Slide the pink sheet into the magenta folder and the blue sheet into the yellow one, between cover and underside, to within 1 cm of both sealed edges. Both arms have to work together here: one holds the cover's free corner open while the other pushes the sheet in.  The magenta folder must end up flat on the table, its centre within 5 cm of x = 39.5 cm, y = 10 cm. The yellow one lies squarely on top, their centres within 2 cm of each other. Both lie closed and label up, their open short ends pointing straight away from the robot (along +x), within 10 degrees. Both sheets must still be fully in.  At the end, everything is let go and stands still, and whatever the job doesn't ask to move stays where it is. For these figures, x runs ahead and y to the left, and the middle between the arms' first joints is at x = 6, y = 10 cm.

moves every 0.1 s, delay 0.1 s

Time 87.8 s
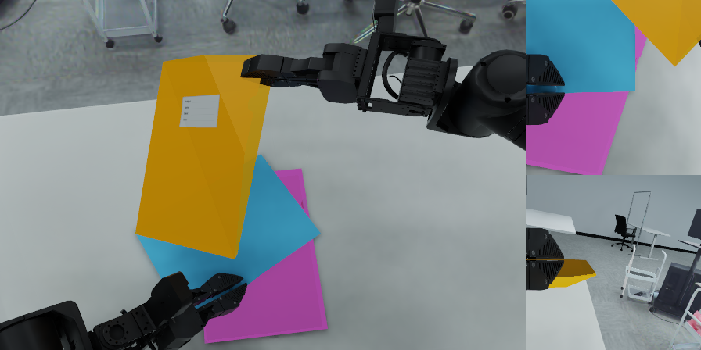C567 R488628351409529529534593514001e612601276 L492687277562566542556501417008e384619204

R428507497499503502500 L501487502500499500492
R428508497499503502500 L507480511501496500492
R428508496499502503500 L513476517501494500492
R429508498499503502500 L521477526500492503492
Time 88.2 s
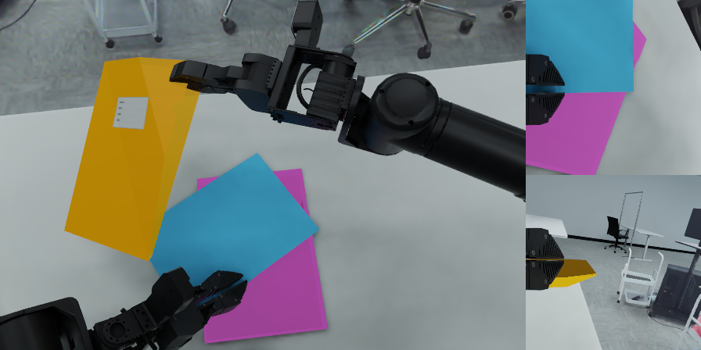C567 R460629350409526533531594511001e593607284 L494682279559567544560500420008e388624209

R431510500499503501500 L525481531499490506492
R444517498500502498500 L525482531498492510492
R458526500500502495500 L519489528496494515492e574547565
R479539501502501489500 L513489524498496512492
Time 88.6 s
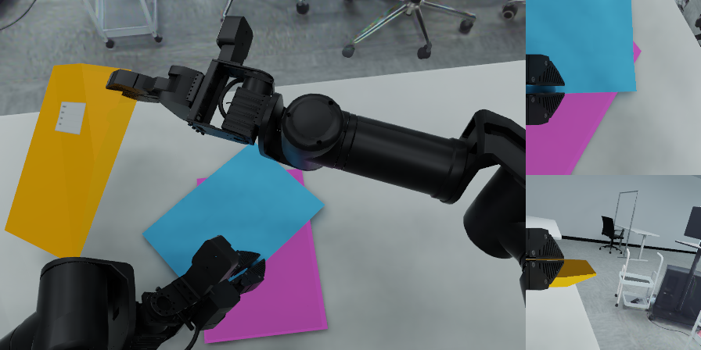C567 R439634350411528537533594509001e575610288 L501679287544577546569504427008e401640221

R493547501504501485500 L509494517497497509492e526496546
R503548503505501482500 L506498509498499504492e502486528
R505546501505500481500 L500500505
R506538501505500481500
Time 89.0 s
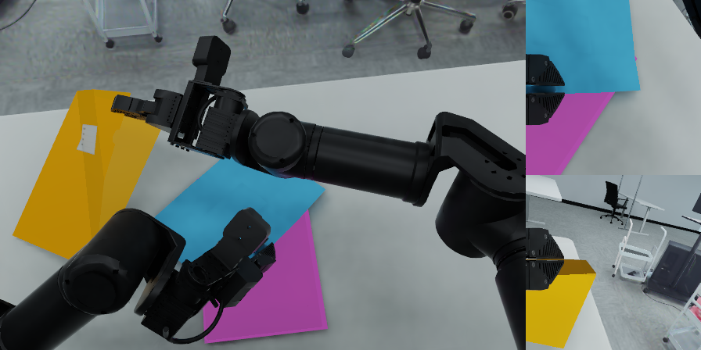C567 R437655350421546540556582515001e565610288 L504677292534583544570508429008e412642238

R505534500505500481500
R502522500504499487500 Le489487507
R501514500503499492500 Le487485508
R502507501501500496500
